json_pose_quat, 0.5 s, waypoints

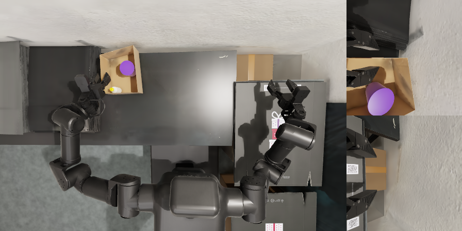R 477 -479 128, 71 0 -71, 1 -100 0, 81. L 508 453 137, 61 6 -79, 9 -100 -1, 42. Camera 374 39 1149, -8 3 -100, 0 -100 -3
{"right": {"position": [0.477, -0.479, 0.128], "rotation": [0.000, 0.924, 0.003, 0.382], "gripper": 0.081}, "left": {"position": [0.508, 0.453, 0.137], "rotation": [0.018, -0.945, -0.041, -0.325], "gripper": 0.042}}

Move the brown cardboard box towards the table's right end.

{"right": {"gripper": 0.080}, "left": {"position": [0.520, 0.454, 0.113], "rotation": [0.014, -0.944, -0.042, -0.327], "gripper": 0.021}}
